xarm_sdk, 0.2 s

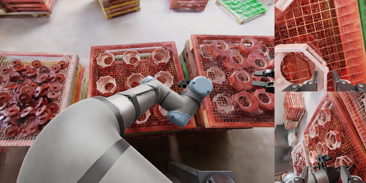R 425 -408 323, 43 74 -53, -26 -45 -85, 58. L 395 -193 36, 4 -5 -100, -13 -99 4, 28. Camera 184 54 762, 39 -1 -92, -1 -100 1
right.set_servo_cartesian([425.1, -407.9, 322.5, -121.7, 0.0, -30.2])
right.set_gripper_position(560)
left.set_servo_cartesian([394.9, -193.0, 36.5, 177.6, -2.4, -7.5])
left.set_gripper_position(273)

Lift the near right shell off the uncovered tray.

right.set_servo_cartesian([425.0, -407.8, 322.5, -121.7, 0.1, -30.2])
right.set_gripper_position(559)
left.set_servo_cartesian([394.8, -193.0, 36.5, 177.7, -2.3, -7.4])
left.set_gripper_position(118)
